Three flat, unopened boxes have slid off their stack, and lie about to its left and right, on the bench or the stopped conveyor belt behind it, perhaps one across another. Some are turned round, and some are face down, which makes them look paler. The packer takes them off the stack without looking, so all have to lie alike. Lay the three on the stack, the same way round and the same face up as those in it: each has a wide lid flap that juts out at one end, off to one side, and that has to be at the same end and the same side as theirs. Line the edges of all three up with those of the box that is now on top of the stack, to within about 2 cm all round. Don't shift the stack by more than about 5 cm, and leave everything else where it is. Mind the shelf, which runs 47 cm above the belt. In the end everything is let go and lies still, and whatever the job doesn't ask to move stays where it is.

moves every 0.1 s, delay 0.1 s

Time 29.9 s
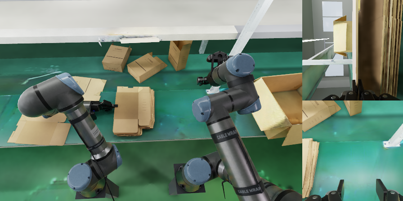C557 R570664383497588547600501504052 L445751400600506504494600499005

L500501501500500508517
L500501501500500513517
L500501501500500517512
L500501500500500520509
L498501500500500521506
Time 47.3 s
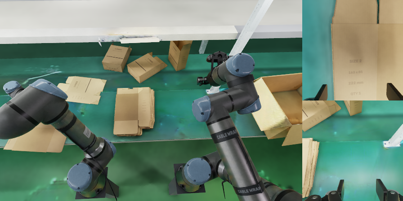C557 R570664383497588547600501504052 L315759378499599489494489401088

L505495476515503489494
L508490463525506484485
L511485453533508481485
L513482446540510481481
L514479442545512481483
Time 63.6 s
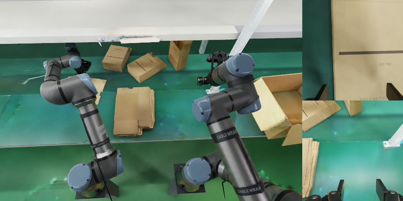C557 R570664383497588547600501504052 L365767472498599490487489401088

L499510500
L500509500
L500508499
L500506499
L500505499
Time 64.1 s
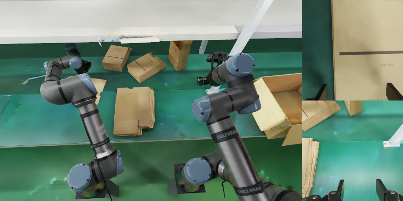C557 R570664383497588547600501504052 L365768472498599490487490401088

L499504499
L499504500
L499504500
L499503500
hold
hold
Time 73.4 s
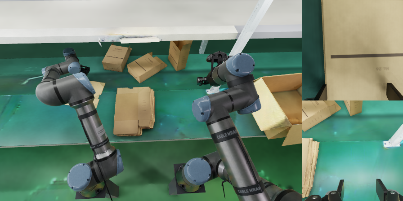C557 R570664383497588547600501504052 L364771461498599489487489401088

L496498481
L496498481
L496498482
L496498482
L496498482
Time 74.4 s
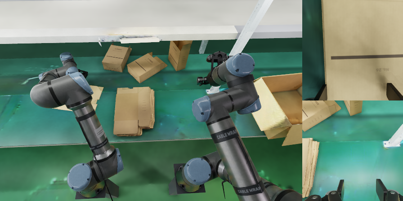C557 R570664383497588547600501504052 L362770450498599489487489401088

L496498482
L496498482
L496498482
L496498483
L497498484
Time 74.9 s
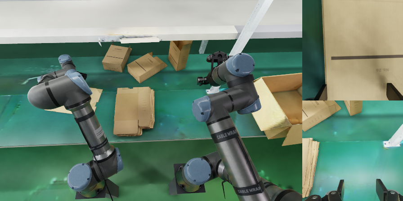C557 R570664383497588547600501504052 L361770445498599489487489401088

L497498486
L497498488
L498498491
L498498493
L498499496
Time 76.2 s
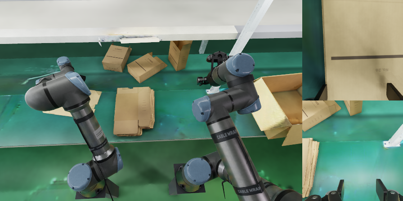C557 R570664383497588547600501504052 L361770440498599490487489401088

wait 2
L500500499
L500500498
L499500496
L499501493
L499501489
L498501486
L498501482
L497501480
L497501477
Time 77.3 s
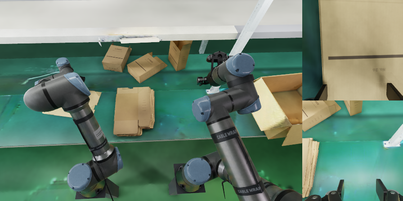C557 R570664383497588547600501504052 L360770437498599490487490401088

L496502476
L496501475
L496502475
L496502475
L497502475
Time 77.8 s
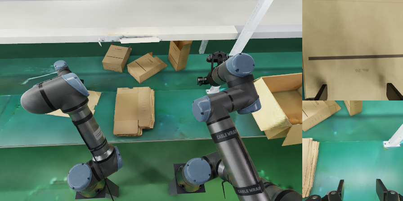C557 R570664383497588547600501504052 L359769430498599490487490401088

L497502475
L497501474
L497501474
L496501474
L496501474
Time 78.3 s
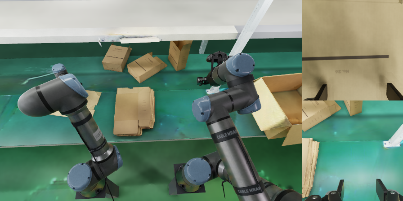C557 R570664383497588547600501504052 L358769423498599490487490401088

L496502475
L496502475
L497502475
L497501475
L497501474
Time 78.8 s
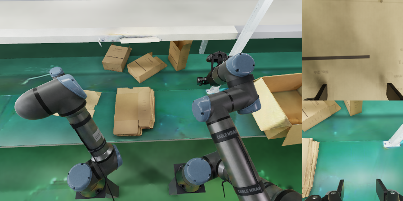C557 R570664383497588547600501504052 L357769416498599490487490401088

L497501474
L496501474
L496502475
L496502475
L497502475
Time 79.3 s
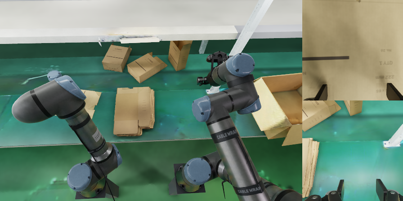C557 R570664383497588547600501504052 L356769408498599490487490401088

L497501475
L497501474
L497501474
L497501474
L497501475
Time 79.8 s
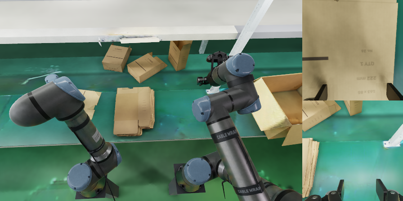C557 R570664383497588547600501504052 L355769401498599490487490401088

L496501475
L496502475
L496501475
L497501475
L497501475
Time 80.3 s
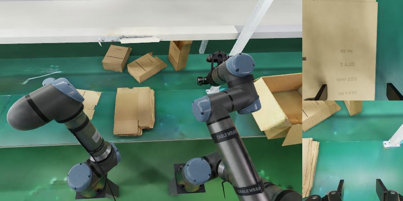C557 R570664383497588547600501504052 L354769394498599490487490401088

L497501475
L497501475
L497501475
L497502475
L497502475
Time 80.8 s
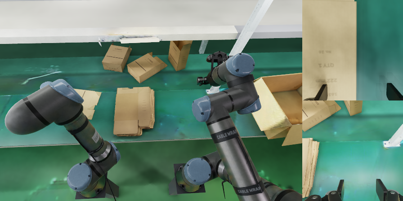C557 R570664383497588547600501504052 L354769387498599490487490401088

L497502477
L497501478
L500500500
hold
L501500504
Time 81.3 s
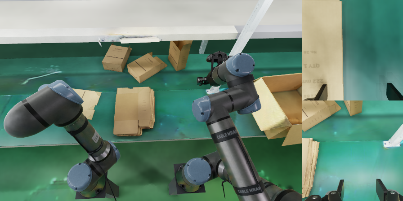C557 R570664383497588547600501504052 L353769382498599490487490401088

L501500504
L501501503
L501501502
L501502501
hold
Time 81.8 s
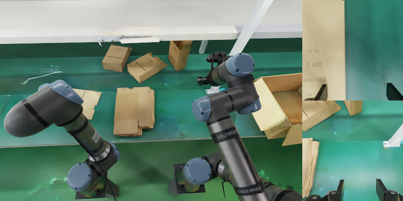C557 R570664383497588547600501504052 L353769383498599490487489401088

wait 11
L500498500
L500496500
L500487501
L500478503
L502474519
L504472534
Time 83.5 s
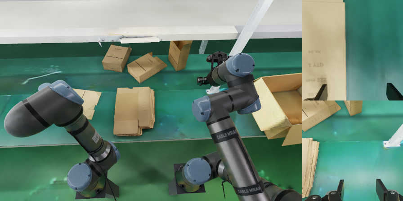C557 R570664383497588547600501504052 L353767384498599489487489401088

L508478558
L511484577
L514491591
L515495599
L516497603
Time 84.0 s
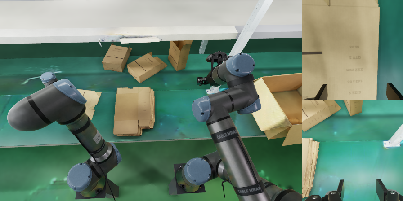C557 R570664383497588547600501504052 L355761401498599490487489401088

L517498605
L516502598
L515506590
L512513567
L508520547
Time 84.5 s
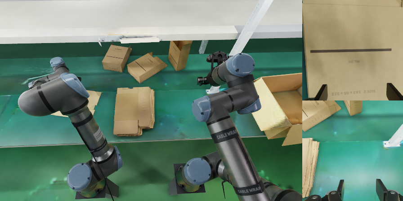C557 R570664383497588547600501504052 L359762434498599490487489401088

L505519528
L503516515
L501510507
L500505503
L500502501
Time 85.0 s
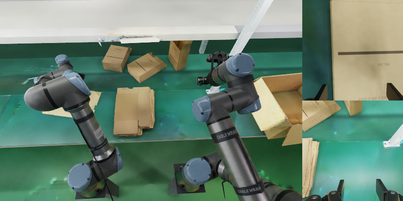C557 R570664383497588547600501504052 L360767440498599489487489401088

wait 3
L499504500
L499509500
L499510500
L500510500
L500507499
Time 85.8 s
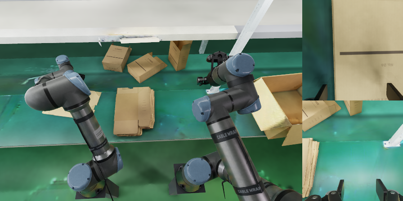C557 R570664383497588547600501504052 L359768441498599490487490401088

L500505499
L500503499
L500502499
hold
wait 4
L500501499
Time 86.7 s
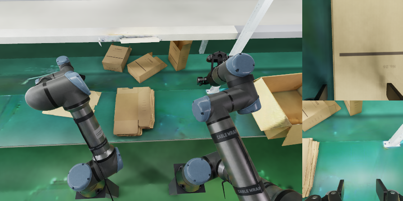C557 R570664383497588547600501504052 L360770441498599490487489401088

hold
hold
hold
hold
hold
hold
hold
hold
hold
hold
L500500501
L500501501
hold
hold
hold
hold
hold
hold
L500501500
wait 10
L500499499
L500498499
L500498498
L500498498
L500498495
L499498494
L498498491
L497498488
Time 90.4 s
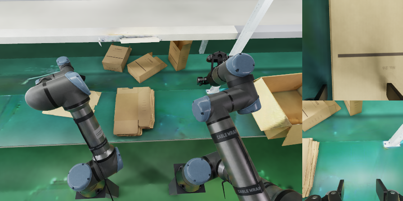C557 R570664383497588547600501504052 L360771440498599489487489401088

L496498485
L496499483
L495499481
L495499479
L495499478
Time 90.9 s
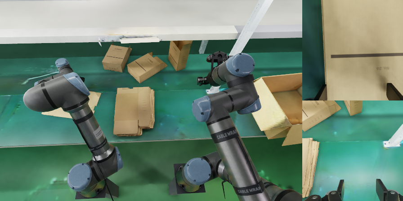C557 R570664383497588547600501504052 L359771436498599490487489401088

L495499477
L495499476
L495499476
L495499476
L495499476
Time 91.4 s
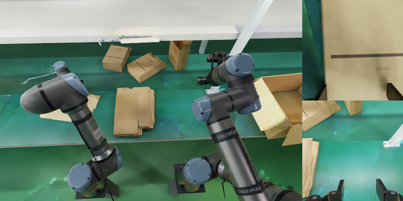C557 R570664383497588547600501504052 L358771429498599490487489401088

L495499477
L495499477
L495499477
L495499476
L495499476
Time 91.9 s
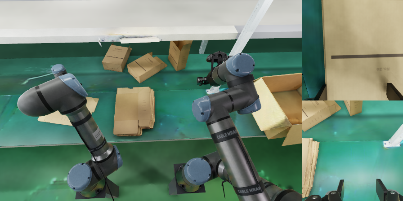C557 R570664383497588547600501504052 L357771423498599490487489401088

L495499476
L500500500
L500500500
L501500509
L502500514
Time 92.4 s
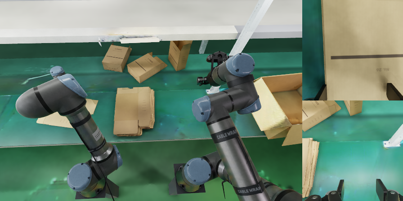C557 R570664383497588547600501504052 L357771419498599490487489401088

L502500512
L502500509
L501500506
L501500503
L501500502
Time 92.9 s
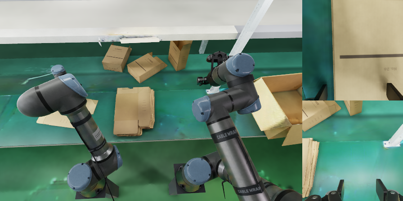C557 R570664383497588547600501504052 L357771422498599490487489401088

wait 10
L500499500
L500497500
L498497498
L495497497
L495498497
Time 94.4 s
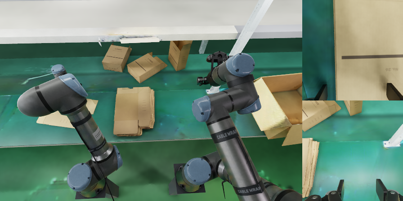C557 R570664383497588547600501504052 L357771422498599489487489401088

L495498497
L496498497
L497498498
L498498498
L498498499
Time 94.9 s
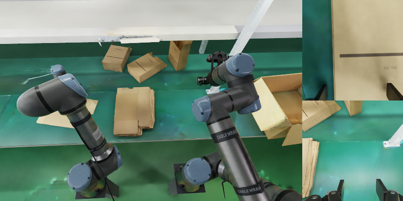C557 R570664383497588547600501504052 L357770422498599489487489401088

L499498500
hold
hold
hold
hold
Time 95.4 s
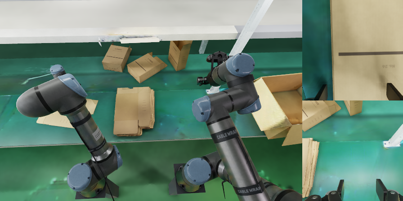C557 R570664383497588547600501504052 L356770422498599490487489401088

hold
L500501499
hold
L500501496
L499501493
L498501490
L497500487
L497500485
L497500483
L497500482
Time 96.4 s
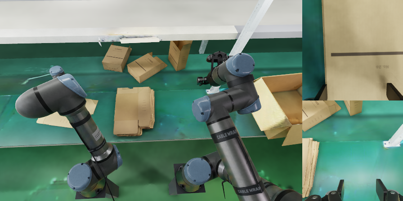C557 R570664383497588547600501504052 L356770419498599490487489401088

L497500482
L497500481
L497500481
L497500481
L497500481
